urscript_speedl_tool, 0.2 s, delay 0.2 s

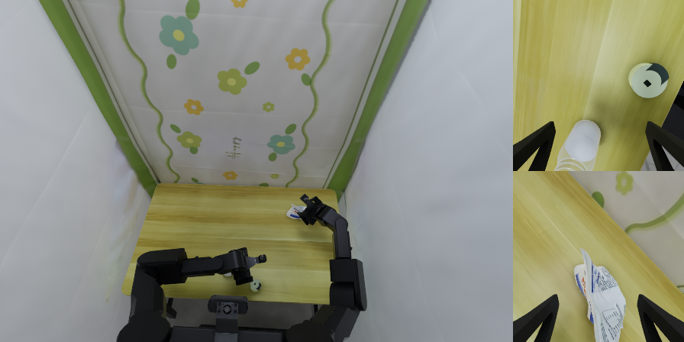R 231 1075 631, -40 67 63, 68 -25 69, 74. L -41 1117 367, 17 97 18, 22 14 -97, 85. Camera 1219, 1 78 62, 100 -1 0

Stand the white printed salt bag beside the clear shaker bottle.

speedl(in_tool([-0.001, 0.001, -0.001, 0.00, 0.00, 0.00]), a=5) # right
rq_move(65) # right
speedl(in_tool([0.042, 0.053, 0.035, -0.16, -0.22, 0.29]), a=5) # left
rq_move(44) # left
